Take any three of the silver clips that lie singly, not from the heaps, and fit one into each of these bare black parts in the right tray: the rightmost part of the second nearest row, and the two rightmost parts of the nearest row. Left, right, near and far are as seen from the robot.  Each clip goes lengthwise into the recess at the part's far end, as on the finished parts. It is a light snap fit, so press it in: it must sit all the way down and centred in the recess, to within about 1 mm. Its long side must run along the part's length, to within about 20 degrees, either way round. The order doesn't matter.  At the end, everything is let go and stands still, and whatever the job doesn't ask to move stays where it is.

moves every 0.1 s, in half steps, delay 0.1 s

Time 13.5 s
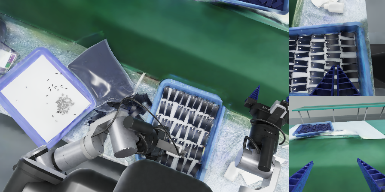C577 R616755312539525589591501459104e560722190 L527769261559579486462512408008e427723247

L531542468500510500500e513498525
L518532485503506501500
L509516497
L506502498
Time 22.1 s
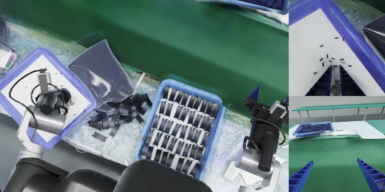C577 R616755312539525589591501459104e560722190 L415787325489580560598500518016e409716223

L498504494501500502494
L498504494
L498504494
L498504494
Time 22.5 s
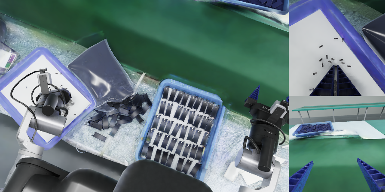C577 R616755312539525589591501459104e560722190 L416787325489579561598500518008e408715223

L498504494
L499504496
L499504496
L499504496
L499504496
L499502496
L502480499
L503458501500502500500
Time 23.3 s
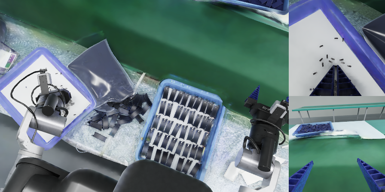C577 R616755312539525589591501459104e560722190 L415787325489579560598500519008e407715223

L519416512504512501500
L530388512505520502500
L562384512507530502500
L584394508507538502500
